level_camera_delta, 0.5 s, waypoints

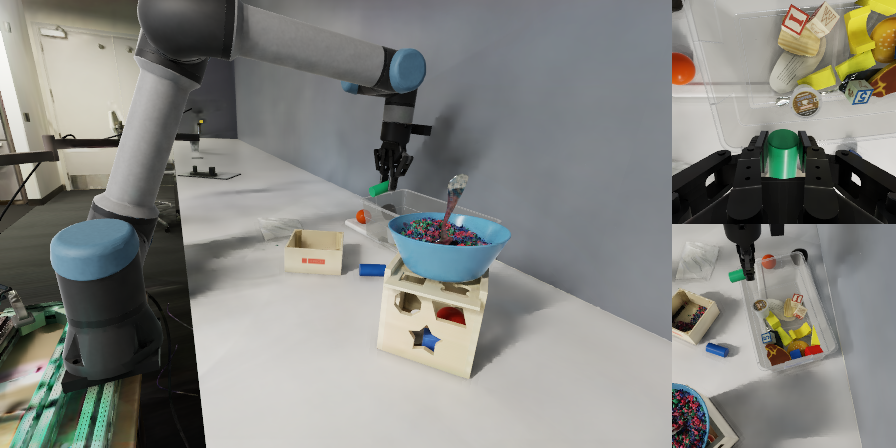R 148 166 869, -5 100 0, 51 2 -86, 27. Camera 355, 1 32 95, 100 -5 0

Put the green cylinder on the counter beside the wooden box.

R369515583492489507474
